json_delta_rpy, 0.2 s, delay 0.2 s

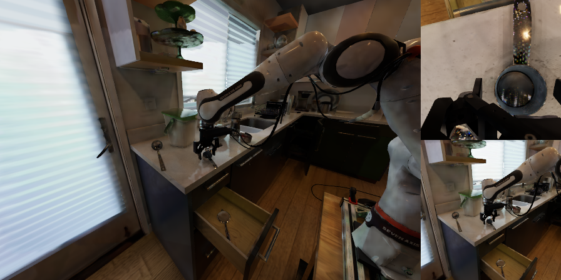R 677 116 23, -3 -1 -100, 25 97 -1, 84. Camera 234 582 377, 62 -69 -37, -74 -67 1

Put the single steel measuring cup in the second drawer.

{"arm": {"grip": 0.96}}
